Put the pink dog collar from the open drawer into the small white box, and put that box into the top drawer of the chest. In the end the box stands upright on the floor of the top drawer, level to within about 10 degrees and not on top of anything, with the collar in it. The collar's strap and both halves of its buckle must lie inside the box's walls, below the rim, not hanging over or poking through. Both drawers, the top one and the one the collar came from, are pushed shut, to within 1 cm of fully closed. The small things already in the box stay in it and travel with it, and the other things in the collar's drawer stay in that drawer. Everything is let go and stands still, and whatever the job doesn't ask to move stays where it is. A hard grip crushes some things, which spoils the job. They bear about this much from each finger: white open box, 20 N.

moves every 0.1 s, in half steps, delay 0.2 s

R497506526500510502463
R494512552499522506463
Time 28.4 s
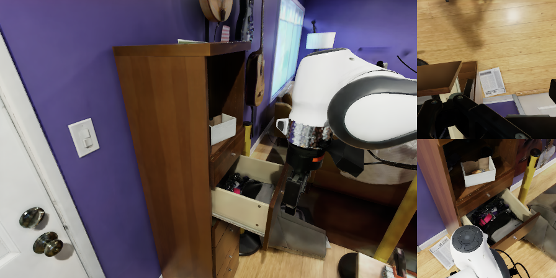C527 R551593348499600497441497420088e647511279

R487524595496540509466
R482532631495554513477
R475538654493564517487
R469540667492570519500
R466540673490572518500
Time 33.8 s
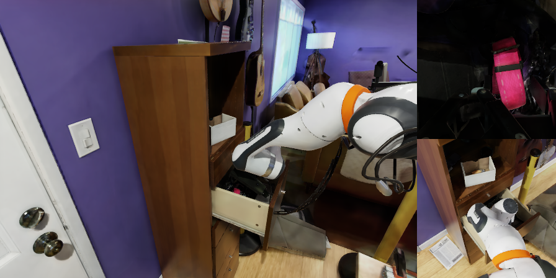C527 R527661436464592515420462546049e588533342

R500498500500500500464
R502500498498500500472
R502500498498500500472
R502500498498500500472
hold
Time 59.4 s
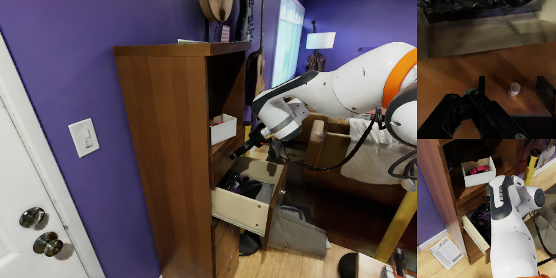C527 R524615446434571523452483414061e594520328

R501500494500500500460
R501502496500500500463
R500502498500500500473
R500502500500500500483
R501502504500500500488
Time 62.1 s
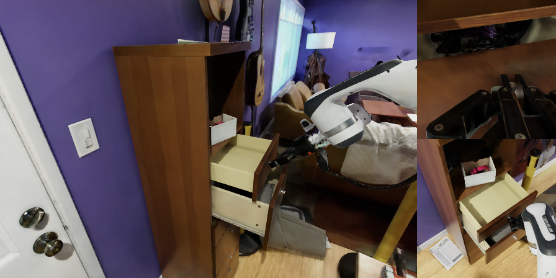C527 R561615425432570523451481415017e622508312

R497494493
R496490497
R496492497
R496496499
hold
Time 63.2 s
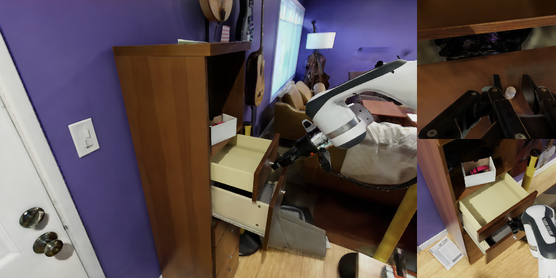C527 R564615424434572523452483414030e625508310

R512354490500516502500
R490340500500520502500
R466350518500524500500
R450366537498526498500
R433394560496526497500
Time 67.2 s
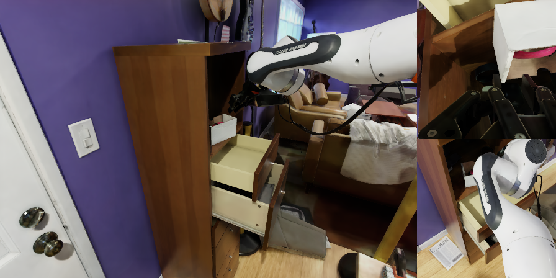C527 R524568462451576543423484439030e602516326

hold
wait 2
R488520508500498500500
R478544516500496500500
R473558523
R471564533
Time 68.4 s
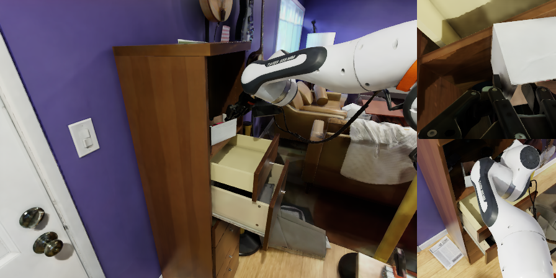C527 R520580462450577540423483438030e599518329

R488502528506498501500
R488500528506500501480
R489500526506500501480
R489502524504500501483
R490504518502500500494
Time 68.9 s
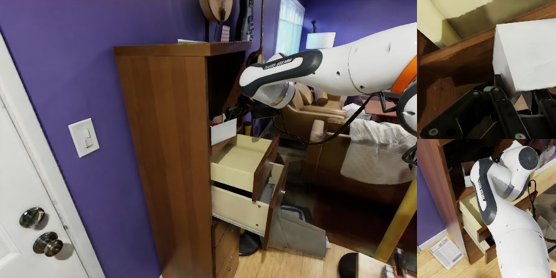C527 R520581464450577541424484438022e598520330

R492504509
R495504503
hold
R501504496
R503504496
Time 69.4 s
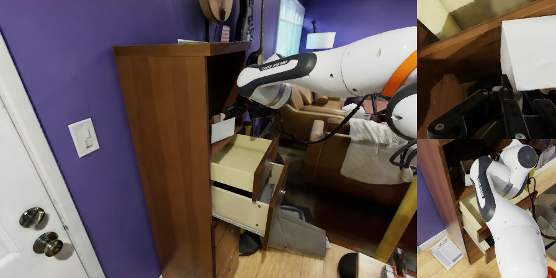C527 R518581467450576542424485437011e597521332

R503502496
R503502496
R505488495
R508472491
R510458492
R512446490
R512448492
R514454491
R514462491
R514468491
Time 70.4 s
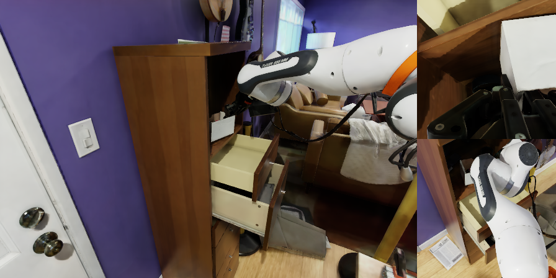C527 R518578467449576541424484437011e597521332

R512470490
R512470490
R510472490
R508480491
R505492495
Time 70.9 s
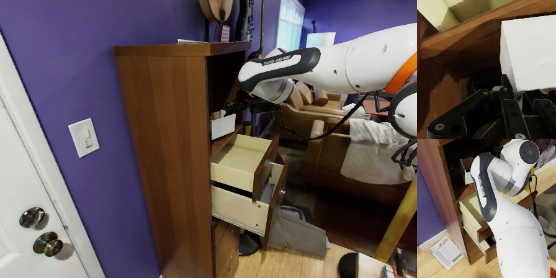C527 R519576466450576541424484437011e597521331

R501502496
R498510498
R498510498
R498508500
R500504502
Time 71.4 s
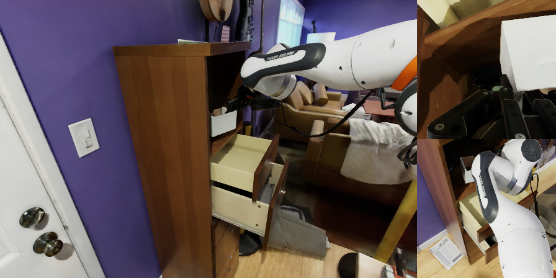C527 R520573466450576541424484437011e599520330

hold
R501500504
hold
hold
hold
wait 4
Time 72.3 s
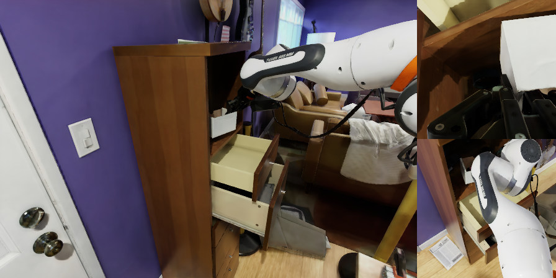C527 R520574465450576541424484438011e598519330

hold
R523500486500490500500
R546500474500480500500
R578500456498468500500
R600494436496460499500
R600500426496458501500
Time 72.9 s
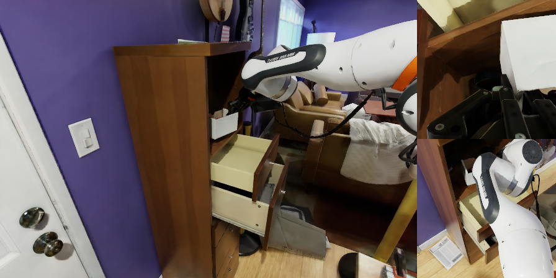C527 R522575465450576541425486435011e600519330

R589504422495458503500
R559524430497466504500
R536542442497472504500
R511562457499480504500
R496578469499484504500
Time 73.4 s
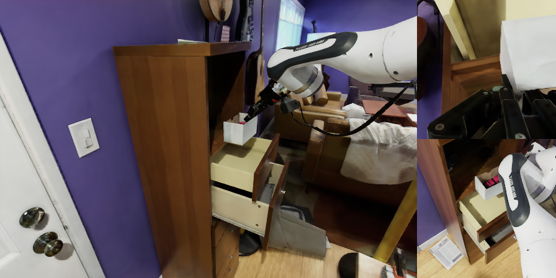C527 R540579458445578529439487422011e608514326

R488586479501490504500
R487592493503494505500
R485590501504496503500
R487588506504496503500
R490570508505496503500
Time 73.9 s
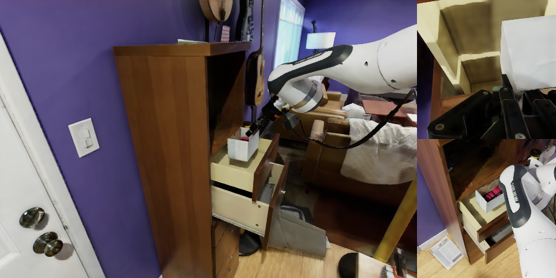C527 R541594453444579525444486418011e608515326

R492552509505498503500
R495538507505498503500
R495530505505498505500
R495516503503498505500
R496514501
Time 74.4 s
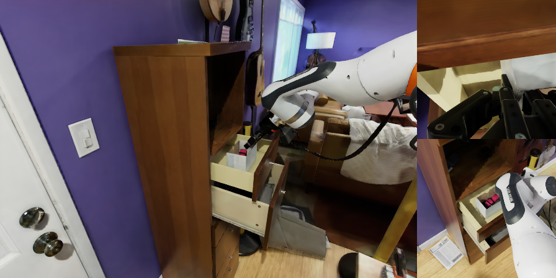C527 R540608454445579527444489418011e605517330

R496512501
R496512501
R496512501
R496512501
R496512501
R496512501
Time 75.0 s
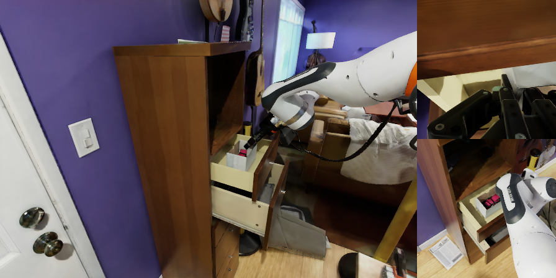C527 R540608454444578527444489418010e605517330

R496512499
R496512499
R498510500
R498510500
R498510500
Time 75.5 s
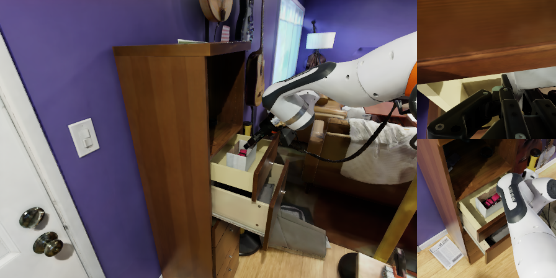C527 R540608454443577527445489417010e605517330

R498510500
R498510500
R498510500
R498510500
R498510500
R498510500500498500518
R500510500498498500518
R500508500498500500515
R502496500500500500505
R502492500
R502492500
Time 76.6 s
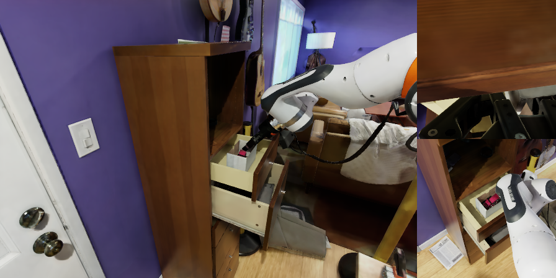C527 R539611454443578527445488417029e604518331

R502492500
R502492500
R502492500
R502492500
R502492500
R513466494
R522440490
R538418473
R547406456496500501500
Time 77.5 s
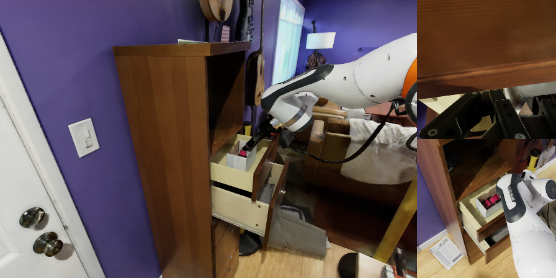C527 R540609455443578527445489417029e605517330

R566406415491498504500
R581412381487498506500
R592428355482498507500
R597440342480498508500
R593474339475498511535
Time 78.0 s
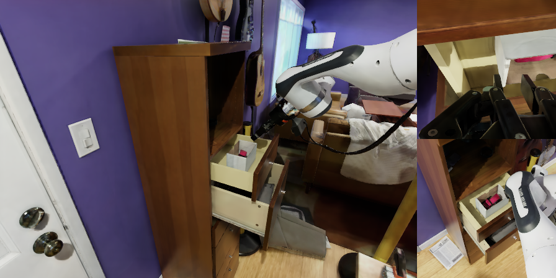C527 R549594448442577526447488416029e613512321

R588502342473498513535
R579550350471498515532
R571584359468496516522
R561612367466494518513
R555626376467494520500
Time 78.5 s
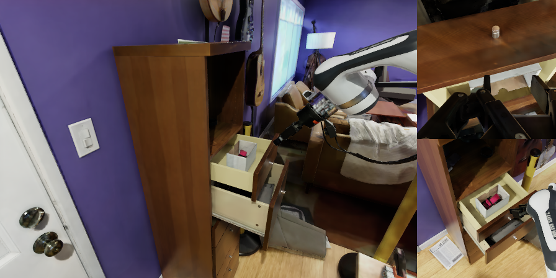C527 R565591425436575514449472419056e627507304

R541634398471496521500
R529638416478498520500
R508632451485500515500
R494626476491502513500
R471592504496502509500
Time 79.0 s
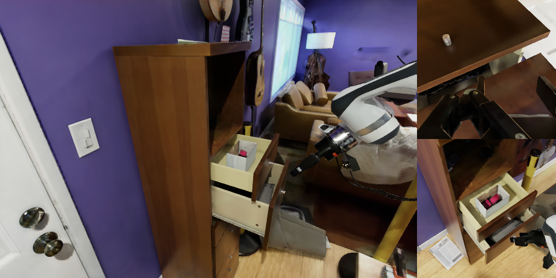C527 R575615405428569499455452424064e629507304

R455562520500502508500
R445532532
R439510539
R438502543
R438500543
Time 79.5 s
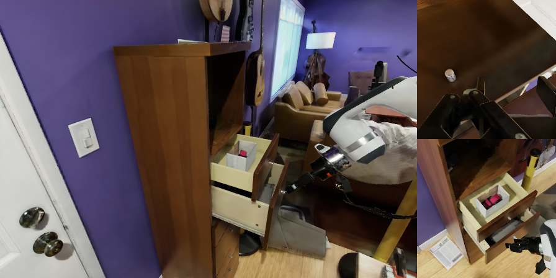C527 R570630404424565499457448426064e622509315

R438504543
R436504544
R434504546
R431504548
R429504549
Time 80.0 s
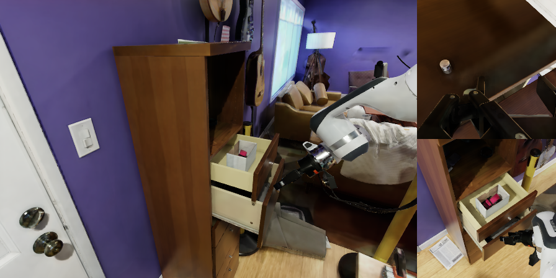C527 R561629409423564498459448425064e617511320

R429504549
R413504558
R399504566
R381504576498506498500
R365504585498506498500
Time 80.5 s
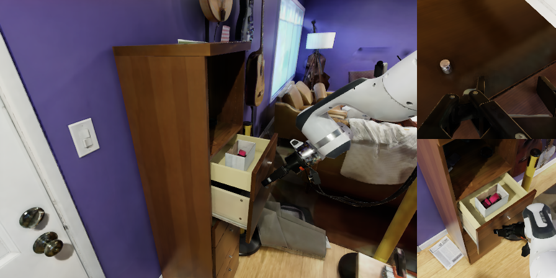C527 R550630415423564498459448425064e612513325

R362504587498506498500
R364504587
R380504578
R397504569
R417504557
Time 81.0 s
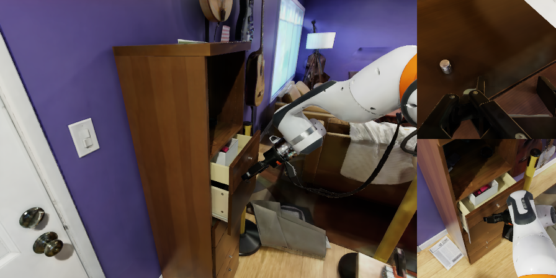C527 R532630425424565497459448425064e603519332

R433504548
R449504539500506500500
R458504535500506500500
R464504529500506498500
R466502528500506498500
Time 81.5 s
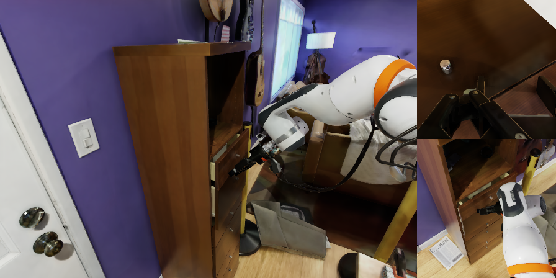C527 R521630431424564497459448425064e597524336

R466502526498506498500
R466502526498506498500
R469502524500506498500
R473502521500506498500
R478502520500506498500
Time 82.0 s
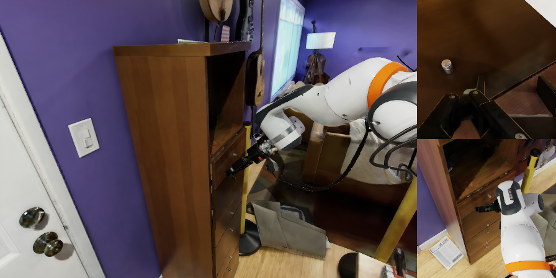C527 R518630433424564497459448425064e596525338

R480502518500506498500
R480502516500506498500
R480502516500506498500
R483502515
R483500513
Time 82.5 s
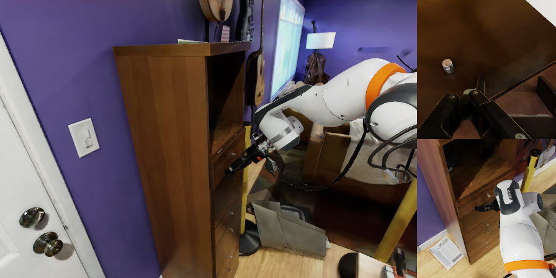C527 R517630434424565497459448425064e595526338

R483500513
R483500513
R483500513
R483500513
R483500513
R483500513
R483500513
R483500513
R483500513
R508492500
R533484486
R564474468
R592462449
R601460434
R600460428
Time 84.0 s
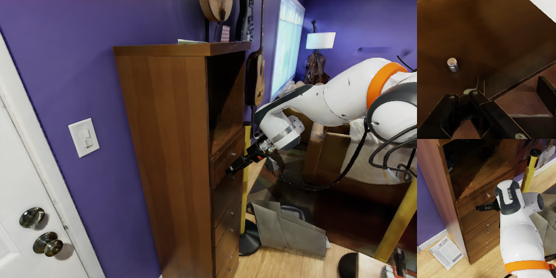C527 R520629435424565499457449426064e596525337

R572470435
R548480442
R530490451498494502500
R520496459498494500500
R520500463498494500500
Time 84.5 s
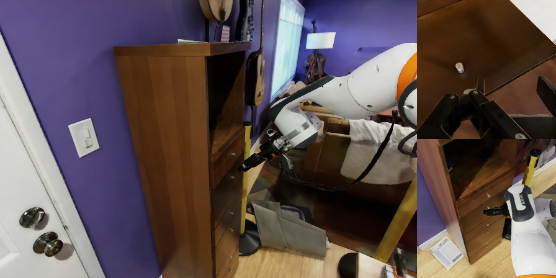C527 R531624431424565502455449427064e603519331

R517498467500494500500
R516494471500494502500
R511492478
R509492487
R505496497
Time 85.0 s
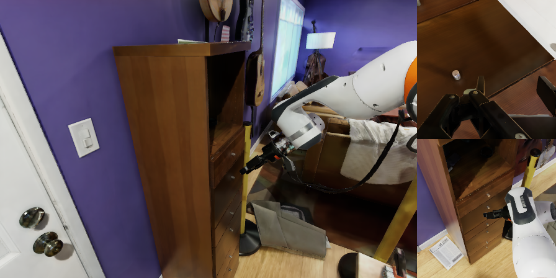C527 R533625427424565500456449426064e604517330

hold
R499502504
R497504504
R497504505
R497504505
R497504505
R497504505
R497504505
R497504505
R497504505
R497502505
R497500505
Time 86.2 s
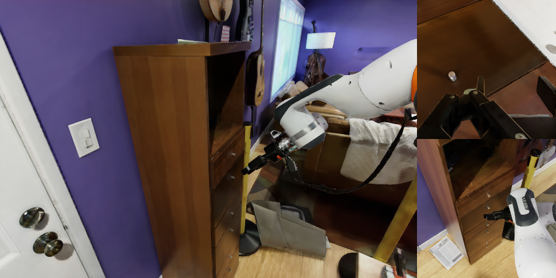C527 R534624425424565499457448426064e605516328

R497500505
hold
hold
hold
hold
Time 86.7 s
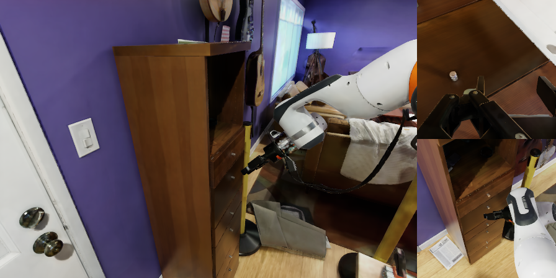C527 R533624426424565499457448426064e605517329

hold
hold
